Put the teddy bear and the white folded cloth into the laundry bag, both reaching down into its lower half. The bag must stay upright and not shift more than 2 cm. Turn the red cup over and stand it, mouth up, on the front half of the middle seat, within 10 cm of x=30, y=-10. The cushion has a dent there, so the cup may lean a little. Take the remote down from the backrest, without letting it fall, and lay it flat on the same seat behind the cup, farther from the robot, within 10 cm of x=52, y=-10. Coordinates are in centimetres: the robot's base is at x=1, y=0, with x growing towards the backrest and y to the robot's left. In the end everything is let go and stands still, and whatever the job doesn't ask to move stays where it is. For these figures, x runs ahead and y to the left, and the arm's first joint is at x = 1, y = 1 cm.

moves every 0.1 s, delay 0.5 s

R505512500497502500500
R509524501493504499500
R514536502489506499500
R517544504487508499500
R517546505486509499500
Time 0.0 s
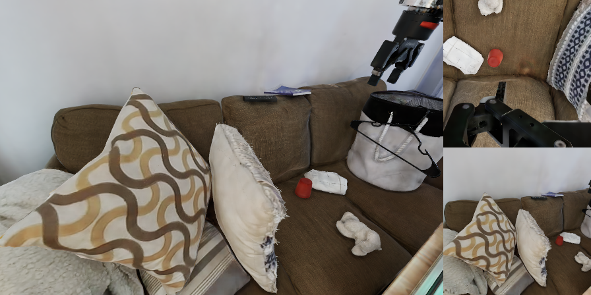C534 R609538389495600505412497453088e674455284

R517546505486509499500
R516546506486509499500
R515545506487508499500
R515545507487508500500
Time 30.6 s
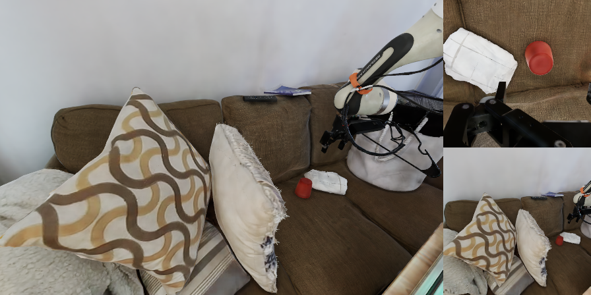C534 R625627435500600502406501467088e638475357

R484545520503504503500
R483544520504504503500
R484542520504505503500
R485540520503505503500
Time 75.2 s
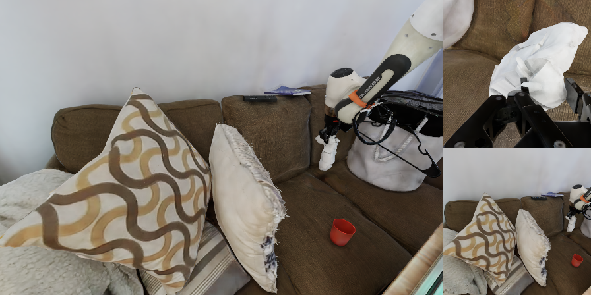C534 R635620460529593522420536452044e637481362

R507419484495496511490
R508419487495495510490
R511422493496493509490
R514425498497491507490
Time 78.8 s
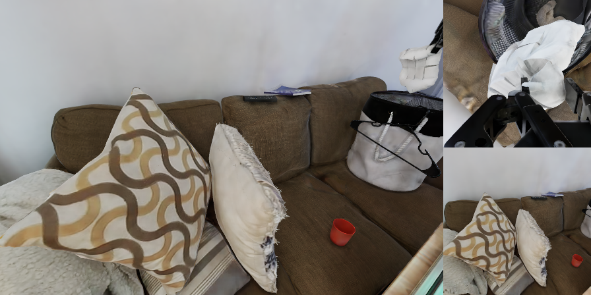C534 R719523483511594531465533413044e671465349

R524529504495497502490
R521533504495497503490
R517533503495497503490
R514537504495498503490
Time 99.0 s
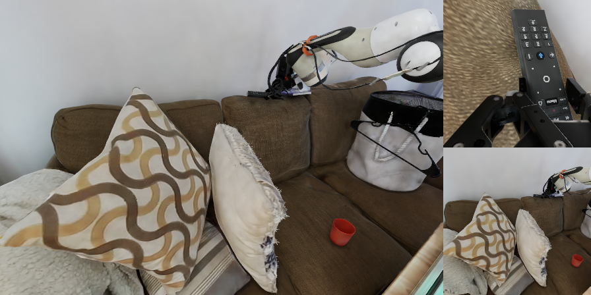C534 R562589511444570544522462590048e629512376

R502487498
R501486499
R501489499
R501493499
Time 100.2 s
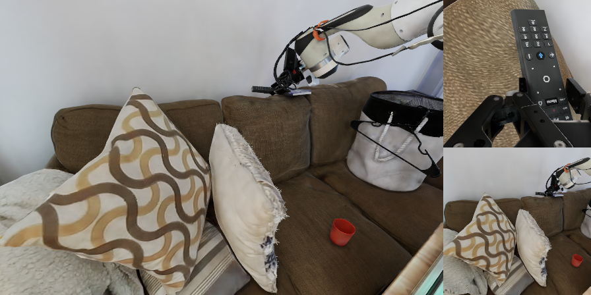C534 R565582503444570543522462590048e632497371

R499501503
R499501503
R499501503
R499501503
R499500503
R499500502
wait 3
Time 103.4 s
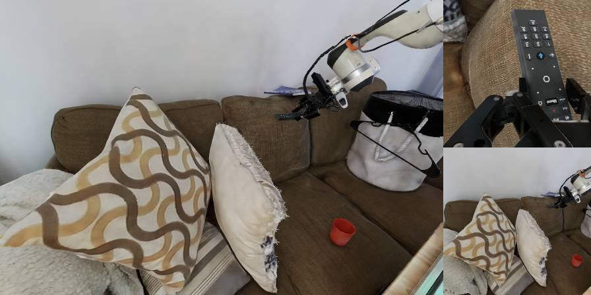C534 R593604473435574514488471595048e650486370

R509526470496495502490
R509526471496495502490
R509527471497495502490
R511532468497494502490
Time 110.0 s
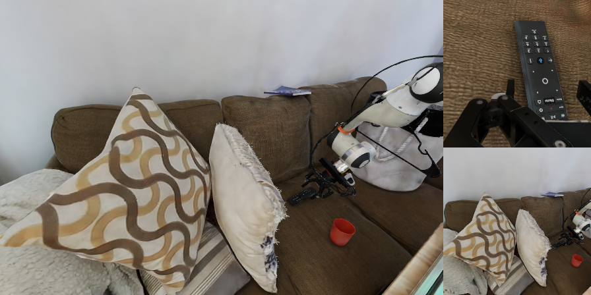C534 R616684434435575489462480590071e659529386

R508428492502500480500
R508438491501500481500
R508447492501500483500
R508467494501501487500
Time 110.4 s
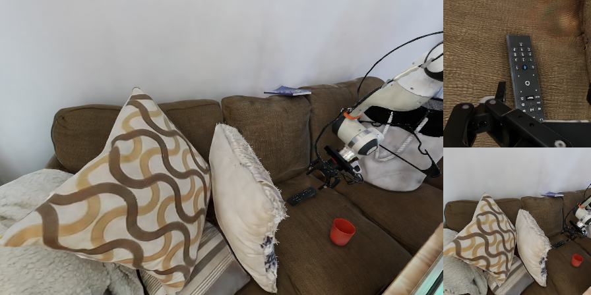C534 R618665436439579490461481590088e656512382

R508484496501501491500
R508497498501500493500
R507504501500500494500
R506505504500500495500
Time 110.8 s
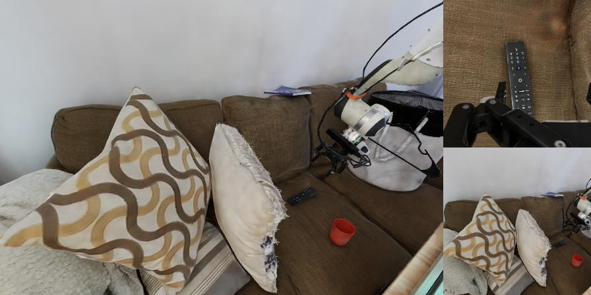C534 R619645435451587492458485590088e650493375

R503504506501500495500
R501503506501500496500
R499503505
R498502503
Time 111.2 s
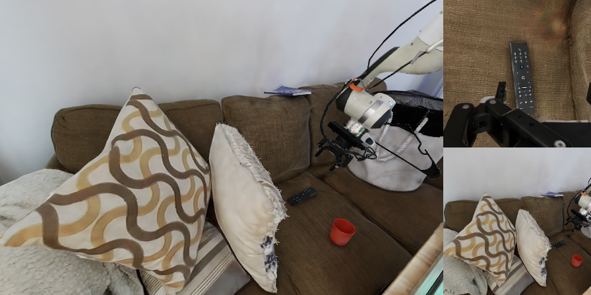C534 R620640432454589492458487590088e648487370

R499502503
R500502503
R500502503
R500502502
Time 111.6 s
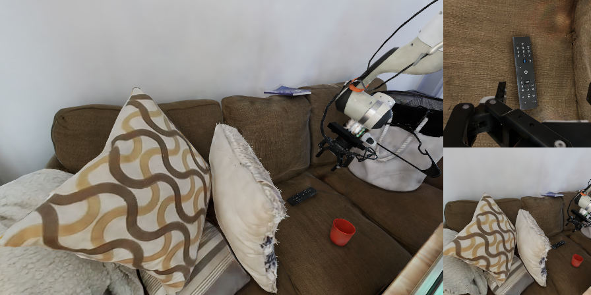C534 R621641433458590492458488590088e648487370

R500502502
R501502501
hold
hold
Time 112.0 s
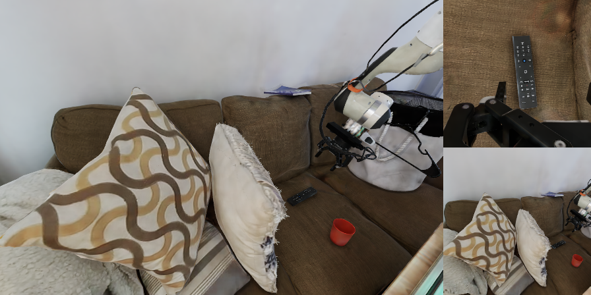C534 R621641433459591492457488590088e647487370

hold
hold
hold
hold
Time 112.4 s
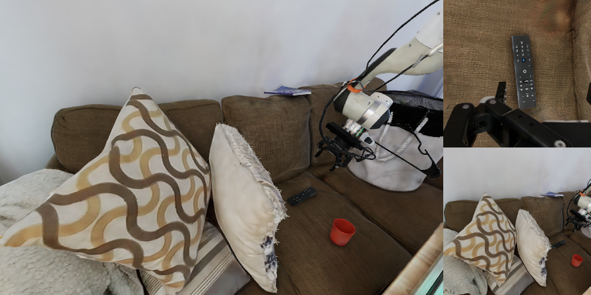C534 R621641434459591492458488590088e647487370

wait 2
R498499499
R498499499
R498499499
R498499499
R498499499
R498499499
hold
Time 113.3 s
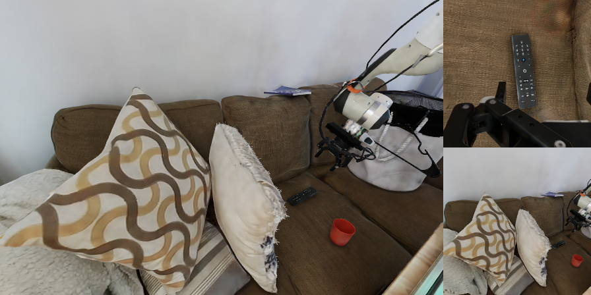C534 R621642434459591493458488590088e647487371

done
